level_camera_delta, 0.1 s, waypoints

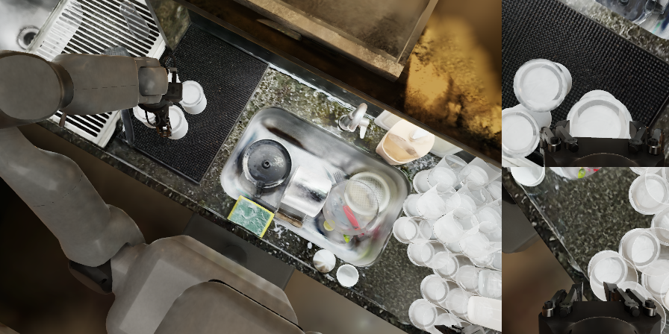R 489 994 -288, -1 100 0, 90 1 44, 33. L -237 994 298, 0 100 -1, 2 -1 -100, 82. Camera 1103, 0 99 16, 100 0 0

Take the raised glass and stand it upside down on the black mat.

R502500496499500499501 L499500500500500500459
